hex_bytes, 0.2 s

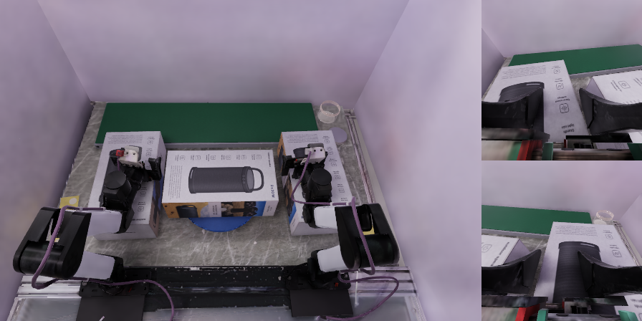R 230 818 566, -14 5 99, 99 -2 14, 84. L -279 818 543, 13 5 99, 99 -1 -13, 84. Camera 956, 4 83 55, 100 -5 0

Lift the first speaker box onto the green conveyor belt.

8038048057F78027FB02D80080080080080080002C
